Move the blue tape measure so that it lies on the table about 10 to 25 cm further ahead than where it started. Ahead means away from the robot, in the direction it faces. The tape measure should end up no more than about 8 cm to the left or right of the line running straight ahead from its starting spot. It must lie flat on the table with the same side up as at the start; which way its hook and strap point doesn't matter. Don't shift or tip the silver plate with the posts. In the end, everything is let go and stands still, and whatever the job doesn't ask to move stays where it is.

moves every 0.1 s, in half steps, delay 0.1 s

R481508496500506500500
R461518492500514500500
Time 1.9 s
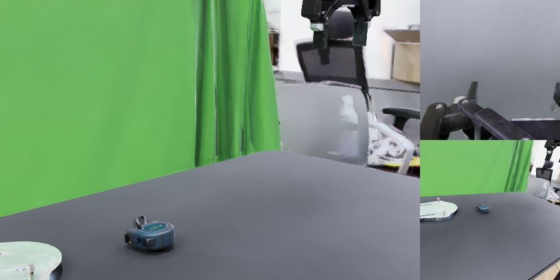C512 R549513465500600504421503439083e589411355

R421538484500532500500
R388554481500546502500
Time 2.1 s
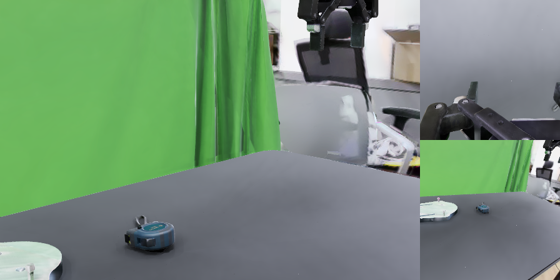C512 R547514464500600504419503441083e588411355

R364570478498562502500
R356578480498574502500
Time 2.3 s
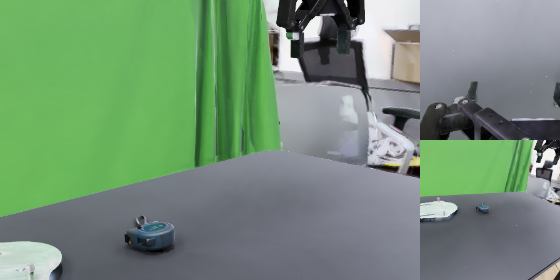C512 R539517462501600504413503451083e586411357

R359584482498586502500
R360584487499594504500
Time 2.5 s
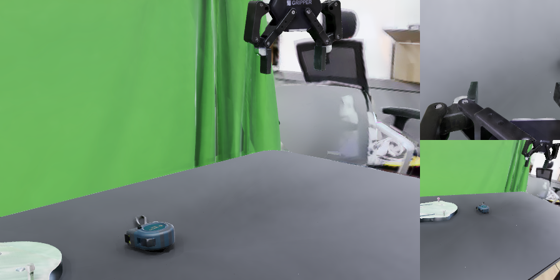C512 R528523459501600503405502468083e581412360

R363586491499598504500
R363588493497600505500
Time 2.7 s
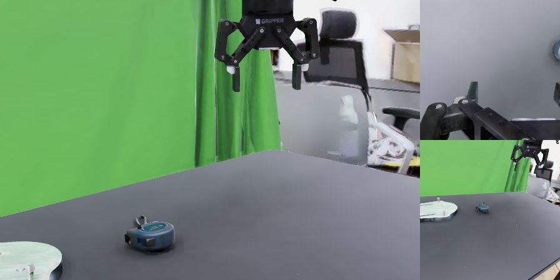C512 R516531456502600503400502497083e575413366

R366594494497598505500
R366598496497594505500
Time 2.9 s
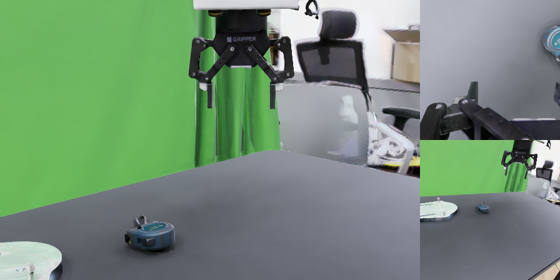C512 R507538454501600502402501521083e570415370

R370608495497584503500
R372614497498576502500
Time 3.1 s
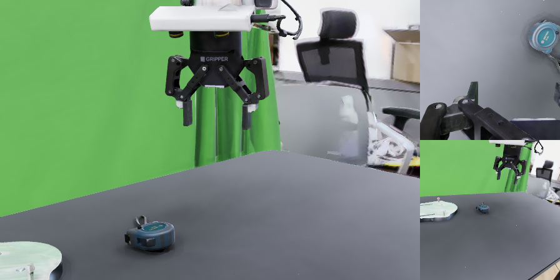C512 R500543453501600501407501537083e565418374

R381620497498558502500
R387624500498544502500
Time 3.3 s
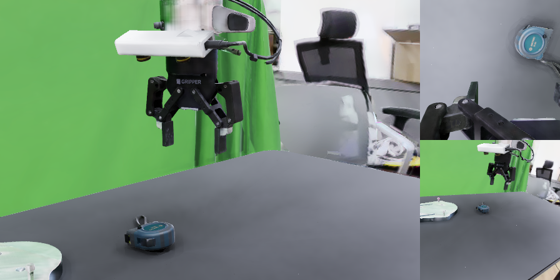C512 R492552451501600501415501553083e559422378

R419590505498528502500
R450554513498518502500
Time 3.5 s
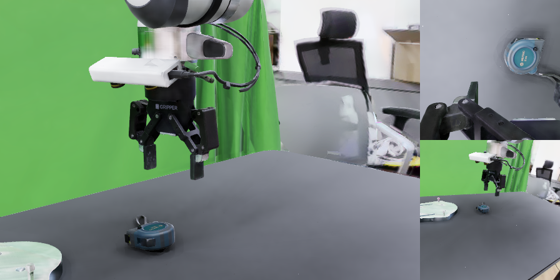C512 R484561450501600500421501561083e552426382

R473520516500512502500
R483498516501508504500
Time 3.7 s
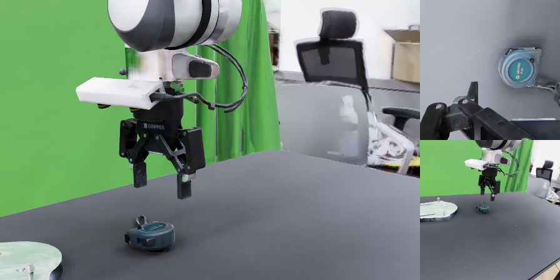C512 R481566450502600500423502564083e548429384

R488490513501506504500
R490492510501506504500
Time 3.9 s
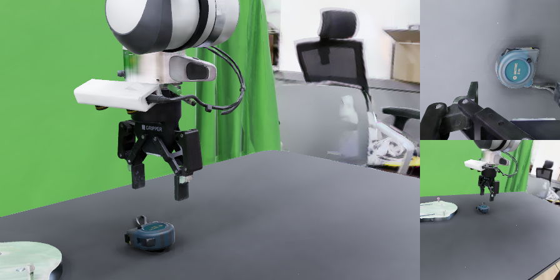C512 R480566450501600500423501564083e548430385

R495494507
R499498504
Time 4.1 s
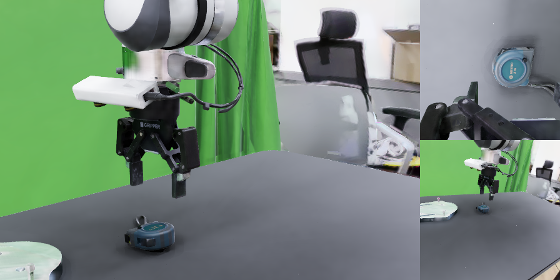C512 R480565451501600500424500565083e548430385

hold
hold
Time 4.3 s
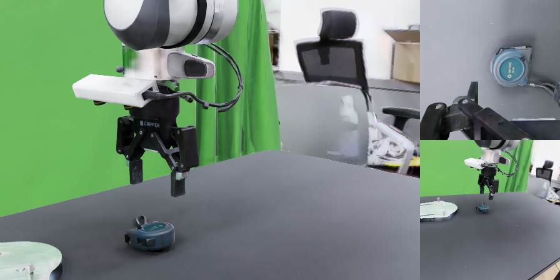C512 R479565452500600500425500566083e548430385

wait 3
R494532501
R489564504
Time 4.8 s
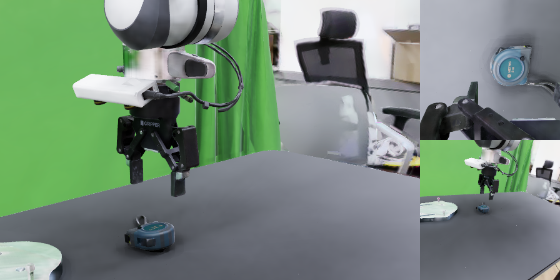C512 R479565452500600500425500566083e548430385

R489586504
R491596504
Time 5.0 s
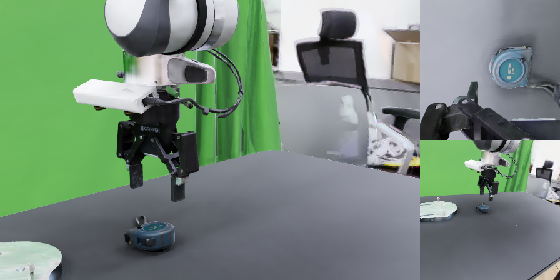C512 R479570452500600500425500566083e546433387

R491586504
R488572503
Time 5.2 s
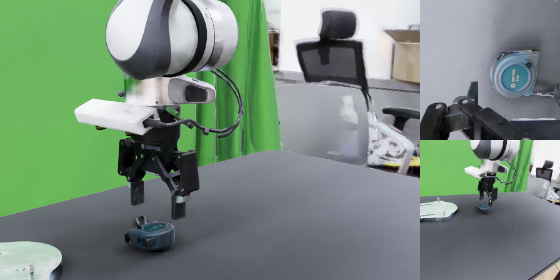C512 R480576452500600500425500567083e544435388

R488554503
R490540502
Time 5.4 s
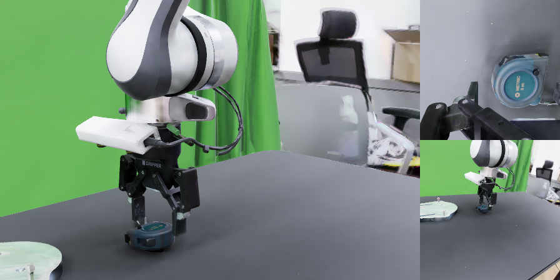C512 R480582452500600500426500567083e541439391

R490524500
R492512500
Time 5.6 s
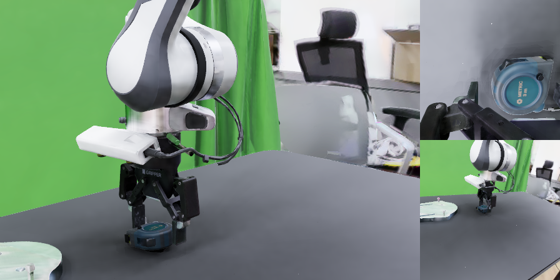C512 R480585452500600500426500567083e541440391

R492504500
R492502500
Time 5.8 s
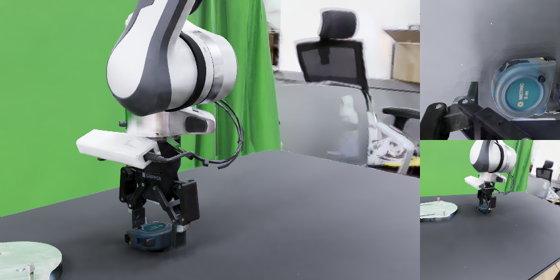C512 R480585452500600500426500567083e540440392

R492502500500496500460
R491502498500496500460
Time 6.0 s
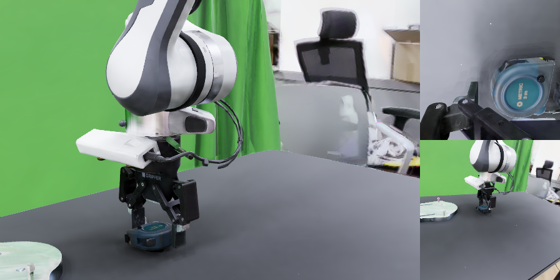C512 R479585452500600500426500567082e540440392

R493502497500496500460
R496502499500498500460
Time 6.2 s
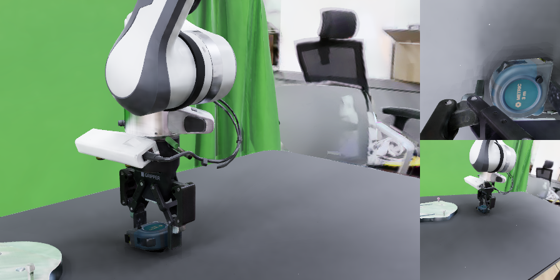C512 R479585452500600500426500567066e540440392

R498502500500498500460
R500502500500498498460
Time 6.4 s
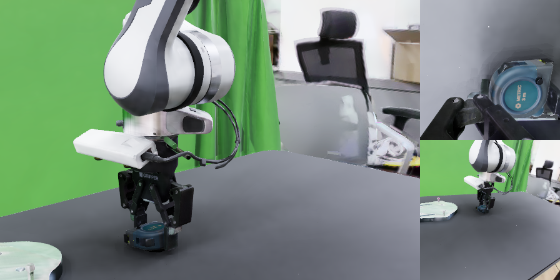C512 R478585452500600500425500567061e540441392

R500502500500498498460
hold
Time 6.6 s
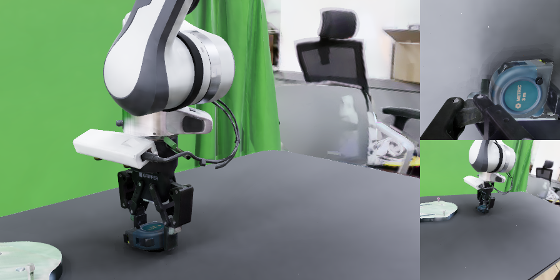C512 R478585452500600500425500566061e540441392

hold
R504502499
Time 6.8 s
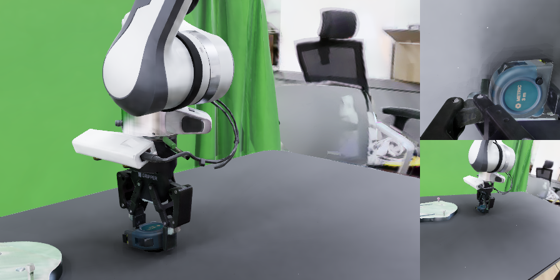C512 R478585452500600501425500566061e540441392

R504502499
R504502499
R504502499
R504502499
R504502499
R504502499
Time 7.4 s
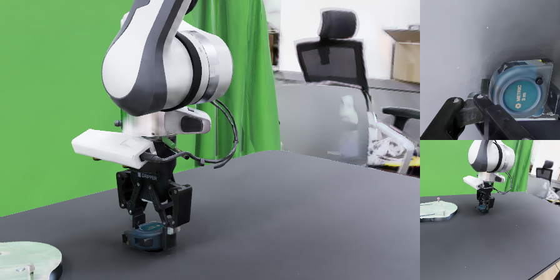C512 R478585452500600500425500566061e540441391

R504502499
R504502499
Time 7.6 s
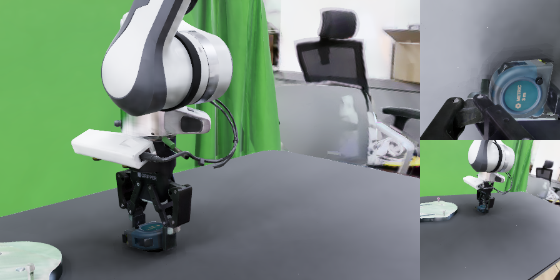C512 R478585452500600500425500566061e539441391

R504502499
R504484501
R502464502
R479442527
R456422552
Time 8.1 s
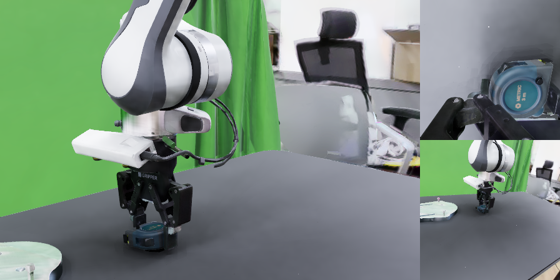C512 R478584452501600500425501566061e539441391

R425422586
R404436607
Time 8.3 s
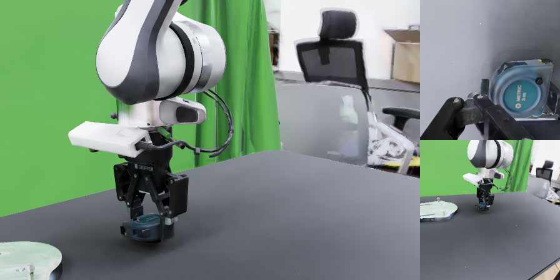C512 R475579457502600499425502566061e539441392

R393464619
R388492627
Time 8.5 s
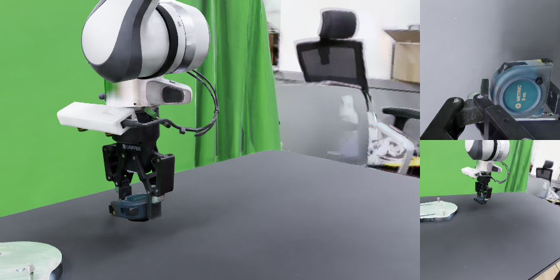C512 R468574464502600500425502566061e537445394

R398518616
R408532604
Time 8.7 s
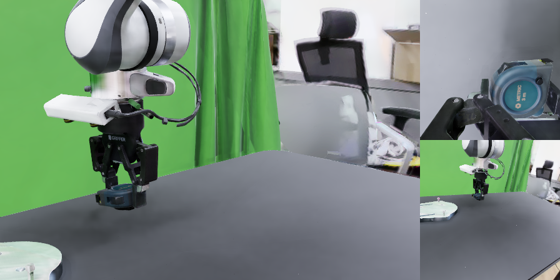C512 R462575472503600500425502566061e534452397

R433538576
R452536553499502506490
